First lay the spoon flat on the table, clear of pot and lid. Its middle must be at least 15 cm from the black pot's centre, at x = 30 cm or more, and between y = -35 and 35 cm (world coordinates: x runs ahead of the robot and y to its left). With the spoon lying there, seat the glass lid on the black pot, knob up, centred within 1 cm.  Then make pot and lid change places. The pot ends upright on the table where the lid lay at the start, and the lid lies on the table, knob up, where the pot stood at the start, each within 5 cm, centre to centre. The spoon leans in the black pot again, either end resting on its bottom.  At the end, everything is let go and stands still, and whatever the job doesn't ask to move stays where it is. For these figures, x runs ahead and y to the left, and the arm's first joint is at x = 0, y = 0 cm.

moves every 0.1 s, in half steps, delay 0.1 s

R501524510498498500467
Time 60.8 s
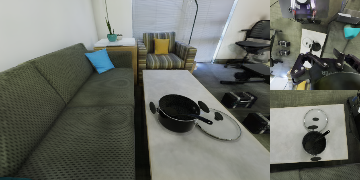C533 R569444302501600499401501483089e626372198

R502548520498496500467
R503590538496492498470
R504622552494490499480
R508650564492486497490
R512664573492484497500
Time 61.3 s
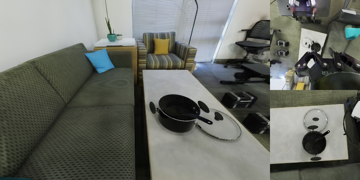C533 R569456306501600497402501481056e625372204

R513670577492484497500
R511670579492484497500
R509670580492484497500
R507668580492482497500
R505666584492482497500
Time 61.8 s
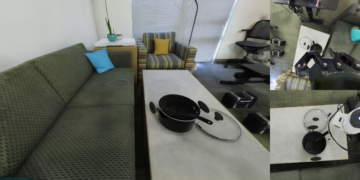C533 R570489318503600492404501473055e619375225

R504664588492482497500
R502666592492482497500
R502668594492484497500
R500670596492484497500
R500672596492484497500
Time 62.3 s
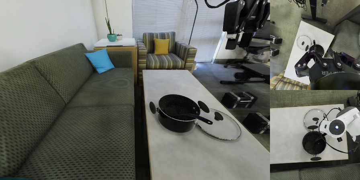C533 R572520329506599486407501464055e614388250

R500674594492482497500
R498676593494482499500
R497680587494484499500
R497682581496486498500
R494682575498490498500
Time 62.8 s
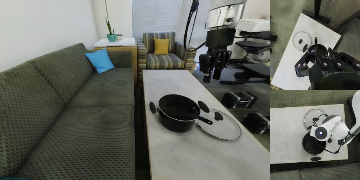C533 R573552340508598481410499456055e609411271

R494682569502492498500
R493664561502494498500
R493644553504494498500
R492606547504494498500
R494574543506494497500
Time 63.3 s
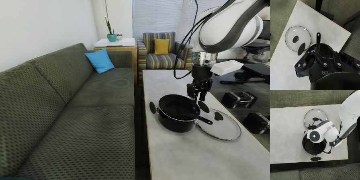C533 R573583346509597479411498454055e606437281

R495538539506496497500
R499516532504496498500
R500502528504496498500
R502498522504496496500
R504496518502496496500
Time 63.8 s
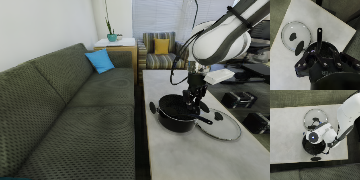C533 R572591349508598480411498454055e605447282

R505498514502496496500
R505500510
R505500506
hold
hold
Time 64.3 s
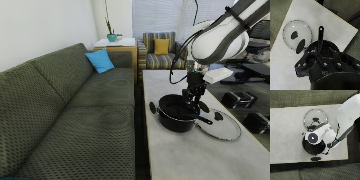C533 R572590351510598482412500453055e604448282

hold
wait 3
R500518498500498500500
R500538500502496502500
R498568500502494502500
R496592504504494502500
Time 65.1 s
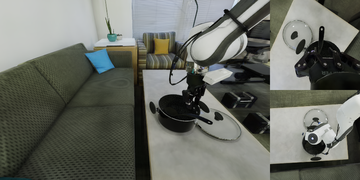C533 R572592351511598481413500451055e604450282

R495600508504496502500
R493600513506498503500
R491578517506498503500
R492558519506500503500
R492532521506500503500
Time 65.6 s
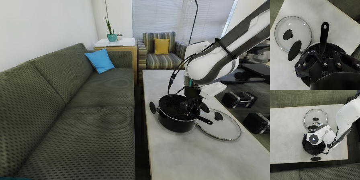C533 R573608349511597480414500449055e604464281

R492516521506500503500
R491502517504500502460
R493496513504500502460
R495496508502500502460
R497498506502502502460
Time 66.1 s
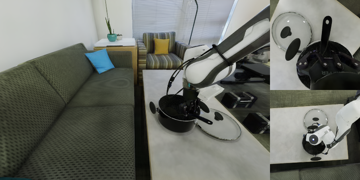C533 R572610351511598482414500449036e603468280

R498498504502502502469
R498498504502502502477
R500486502502502502477
R502474500502502502477
R502462498
R503450494
R505454492
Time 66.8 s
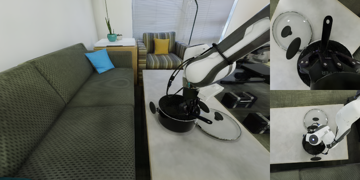C533 R572609352511598483414500449024e603467280

R507462487
R507474485
R507482485
R505486486
R505486488
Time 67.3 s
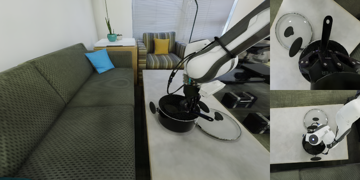C533 R572606352511598483414501448024e603463281

R507488485
R506494481
R504500480
R500506480
R499508486
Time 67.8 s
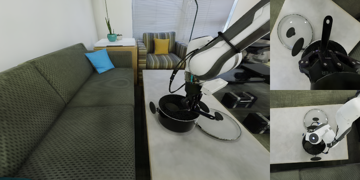C533 R573603352510598484414500449024e604459281

R497508494
R496504500
R494502505
R494502505
R496502504
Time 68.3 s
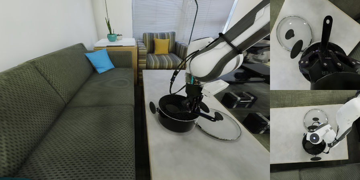C533 R573604350510598483414500450024e604458281

R499502506
R499502506
R499502506
R498502504
R500504502
R500504502
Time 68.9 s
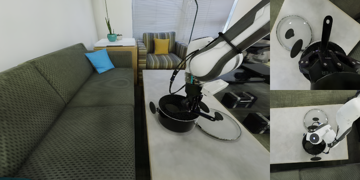C533 R573603350510598483414500450024e604459281

R500506500
R500506500
R500506500
R500504500
hold
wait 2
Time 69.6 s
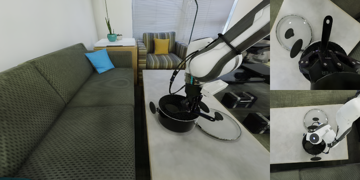C533 R573604351510598484414500450024e604459281

R509476485
R518454470
R523436460502494502490
R530418451506490505490
R530420451517476517490
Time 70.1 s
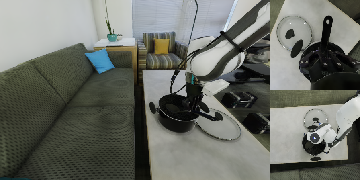C533 R573602350509598484414500449024e605455282

R528426451524466526490
R528440449529456532490
R528448447531452535490
R540452434527450532490
R553452421520450526490
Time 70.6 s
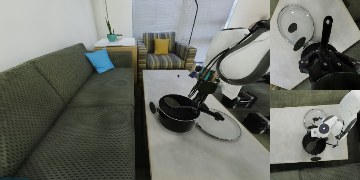C533 R575595348495600502426498432024e613441283

R582456399514450521490
R602458383512450517490
R619464369510446517490
R627470363510444517490
R624474361512442519490
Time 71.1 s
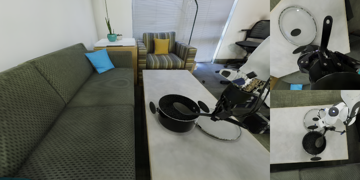C533 R592595333482598507450497413024e633436284

R623478363512440521490
R606496374514436523490
R591516388514436525490
R563562412512454521490
R540602430509472515490
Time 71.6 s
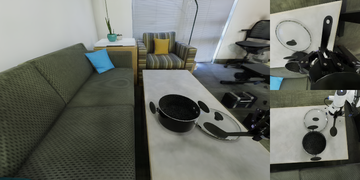C533 R617598311471596502485498401024e664439277

R506630457507484511490
R484644483507490507490
R474626500509492507490
R479606508508494505490
R487574509508496503490
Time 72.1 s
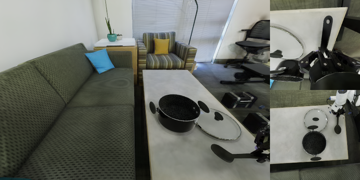C533 R621620303466594500493497400023e674460273

R491548509508496501490
R493522509506496501490
R493506507506494501490
R500500500500500500490
hold
